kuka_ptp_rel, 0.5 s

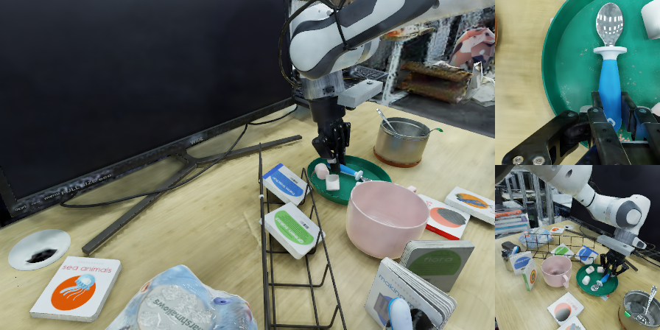R joints -5 56 -7 -68 2 102 -13, 643 -126 21, -38 -1 -92, -3 100 0, 23. Camera 351 502 432, 57 -62 -54, -72 -69 3

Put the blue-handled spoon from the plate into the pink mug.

PTP_REL {A1 -0.10, A2 -2.09, A3 0.09, A4 -1.46, A5 0.03, A6 0.02, A7 -0.42}
GRIP(0.0)
